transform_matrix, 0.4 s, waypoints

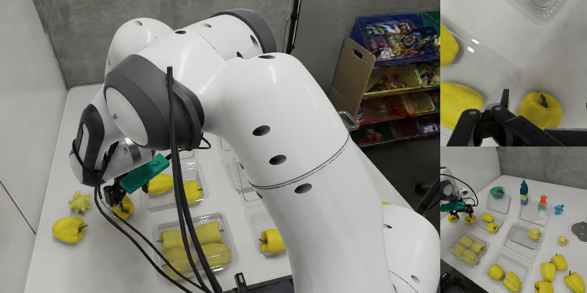R 536 306 121, -1 1 -100, -57 82 1, 85. Camera -112 214 860, 73 -19 -66, -26 -97 0
matrix: -0.821 -0.570 -0.010 0.536 -0.570 0.821 0.008 0.306 0.004 0.013 -1.000 0.121; gripper: 0.085

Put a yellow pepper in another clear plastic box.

matrix: -0.914 -0.405 -0.008 0.582 -0.405 0.914 0.001 0.347 0.007 0.004 -1.000 0.124; gripper: 0.086
